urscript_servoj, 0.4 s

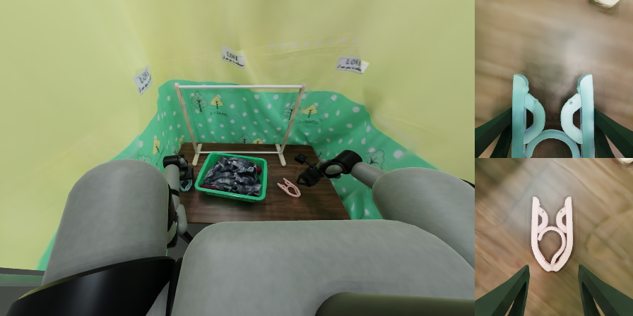R joints 5 67 -6 -129 32 61 -25, 442 -267 119, 28 24 -93, 63 -78 -1, 46. L joints -4 14 14 -87 9 69 -5, 530 360 30, 36 9 -93, 21 -98 -2, 70. Torso joints 697. Base. Camera 63 58 677, 69 -1 -72, -1 -100 0
servoj([0.0829, 1.1640, -0.1123, -2.2533, 0.5585, 1.0567, -0.4294]) # right
rq_move(124) # right
servoj([-0.0691, 0.2386, 0.2360, -1.5233, 0.1500, 1.1980, -0.0799]) # left
rq_move(58) # left
set_torso([0.697])
set_base([0.000, 0.000, 0.0000])

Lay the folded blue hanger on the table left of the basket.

rq_move(127) # right
servoj([-0.0846, 0.2407, 0.2320, -1.4635, 0.1496, 1.1620, -0.0799]) # left
rq_move(70) # left
set_base([0.000, 0.000, -0.0002])
